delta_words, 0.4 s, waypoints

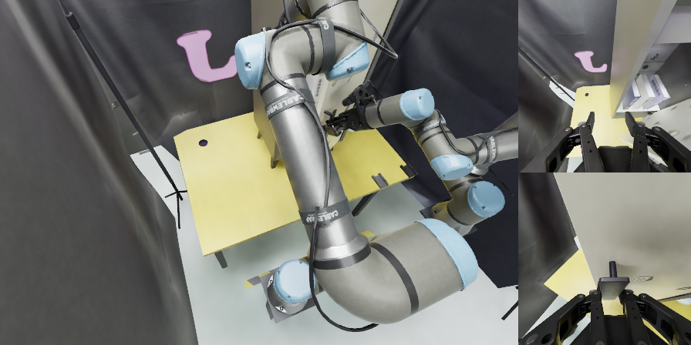R 241 650 617, -53 71 46, 65 0 76, 31. L 57 375 649, -20 75 63, 95 0 31, 62. Camera 1173, 0 84 54, 100 0 0

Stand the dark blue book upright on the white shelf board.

R left 82 away 84 tipaway 1 cw 21 close 31 L right 0 tipaway 0 open 1
